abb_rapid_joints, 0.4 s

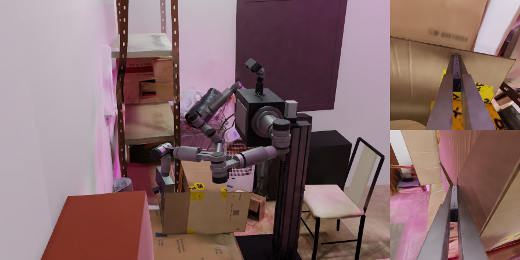R joints -40 96 -3 -94 -1 30 49, 259 214 197, 24 94 -25, 97 -23 8, 0. L joints 3 67 6 -61 89 -76 128, 517 276 103, 9 -7 -99, 25 -97 9, 0. Camera 527 1773 1033, -10 -93 -34, -99 11 0
T_ROB_R: MoveAbsJ [-40.3,95.7,-2.9,-94.4,-1.4,30.4,48.6], vmax, fine, tool0;
T_ROB_R: g_MoveTo 0.0;
T_ROB_L: MoveAbsJ [2.9,66.7,6.2,-60.7,88.8,-75.7,127.8], vmax, fine, tool0;
T_ROB_L: g_MoveTo 0.0;

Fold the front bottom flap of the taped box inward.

T_ROB_R: MoveAbsJ [-40.2,95.8,-2.9,-94.3,-1.3,30.4,48.6], vmax, fine, tool0;
T_ROB_L: MoveAbsJ [2.3,68.6,6.3,-58.3,88.1,-76.7,128.9], vmax, fine, tool0;
